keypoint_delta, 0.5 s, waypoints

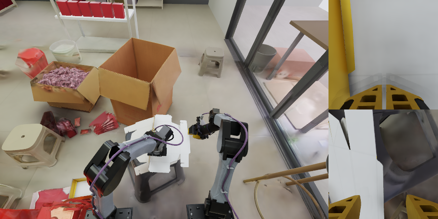R 188 838 488, -65 75 12, 75 66 -5, 43. L -23 822 364, 1 97 25, 100 0 -7, 0. Camera 1345, 1 77 63, 100 -2 0

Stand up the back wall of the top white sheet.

R499499500495494500500502499 L498498501500499504500499503
